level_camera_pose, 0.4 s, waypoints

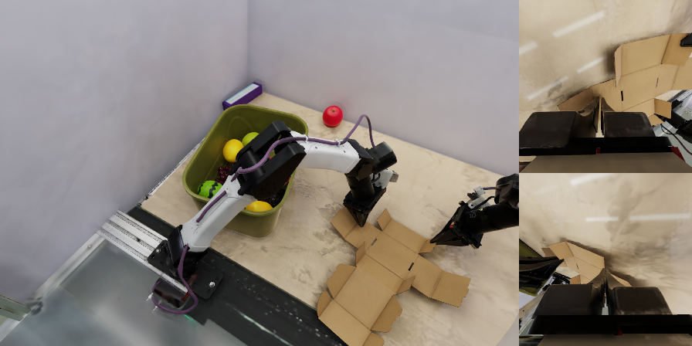R 480 698 334, -34 91 23, 68 41 -61, 1. L 301 715 398, 43 89 -15, 58 -40 -70, 0. Camera 741, 1 78 63, 100 -1 0
R620675333466591523568541439001 L575679350543589485558460430000

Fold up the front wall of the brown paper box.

R620675334466591524567541439000 L575682351542590489560463429000
